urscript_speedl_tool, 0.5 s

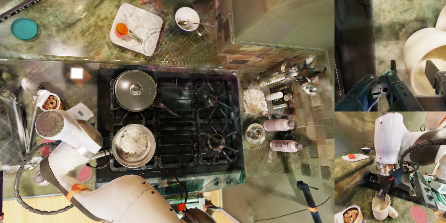R -193 857 37, 0 100 0, -100 0 -2, 46. Camera 929, 22 96 14, 97 -23 0

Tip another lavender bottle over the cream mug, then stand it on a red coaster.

speedl(in_tool([0.002, -0.026, -0.154, -0.01, 0.01, -0.01]), a=5)
rq_move(126)
